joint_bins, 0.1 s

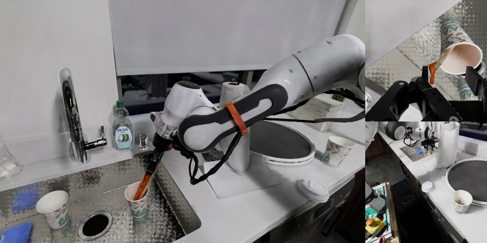R joints 4 56 38 -82 -37 146 -9, 657 451 32, 19 28 -94, -85 52 -2, 55. Camera 140 560 468, 83 -36 -42, -37 -93 5

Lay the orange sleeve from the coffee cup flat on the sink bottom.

128 128 128 128 128 128 128 154
